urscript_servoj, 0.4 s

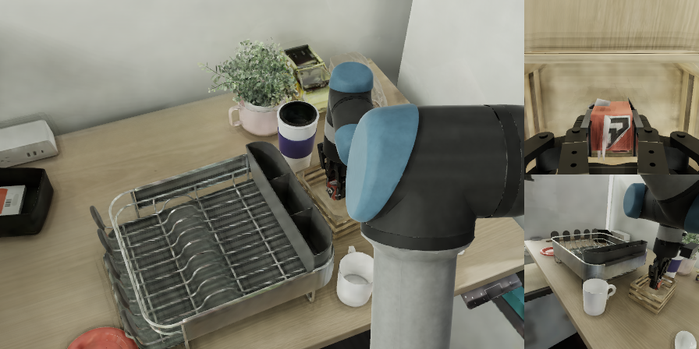R joints -203 -57 96 -128 -90 62, 637 -121 59, 0 0 -100, -100 -10 0, 27. Camera -48 353 972, 63 -28 -73, -40 -92 0
servoj([-3.5382, -1.0013, 1.6750, -2.2374, -1.5663, 1.0757])
rq_move(175)

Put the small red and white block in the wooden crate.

servoj([-3.5403, -0.9611, 1.6936, -2.2979, -1.5662, 1.0742])
rq_move(254)
